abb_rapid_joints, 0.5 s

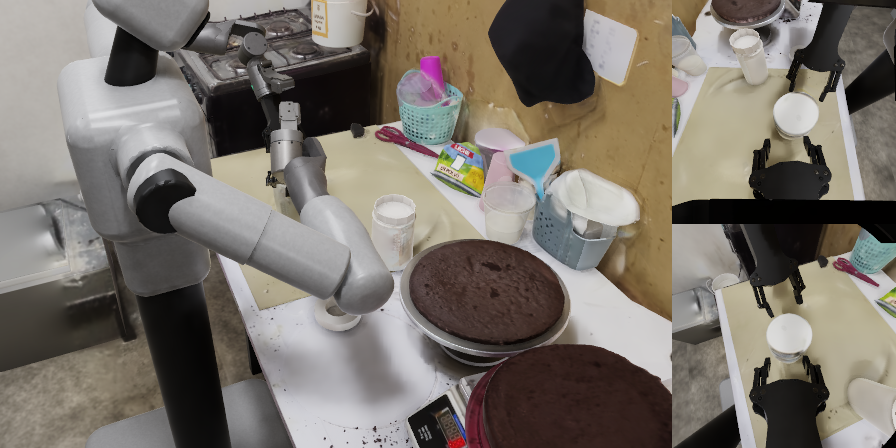R joints 58 27 -82 -119 82 50 -28, 294 141 145, 22 66 -71, 95 -32 0, 60. L joints -64 89 80 -107 -44 6 -62, 333 253 149, 9 -70 -71, -99 -12 0, 61. Camera -55 -967 930, 30 73 -61, 92 -38 0
T_ROB_R: MoveAbsJ [58.3,26.9,-82.2,-118.9,81.7,49.9,-27.8], vmax, fine, tool0;
T_ROB_R: g_MoveTo 60.0;
T_ROB_L: MoveAbsJ [-63.7,88.8,80.1,-106.8,-44.5,6.4,-61.7], vmax, fine, tool0;
T_ROB_L: g_MoveTo 61.1;

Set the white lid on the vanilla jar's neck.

T_ROB_R: MoveAbsJ [56.7,25.8,-84.0,-122.6,83.6,48.4,-34.0], vmax, fine, tool0;
T_ROB_R: g_MoveTo 59.7;
T_ROB_L: MoveAbsJ [-65.7,76.8,78.9,-95.0,-41.1,2.3,-71.2], vmax, fine, tool0;
T_ROB_L: g_MoveTo 60.0;
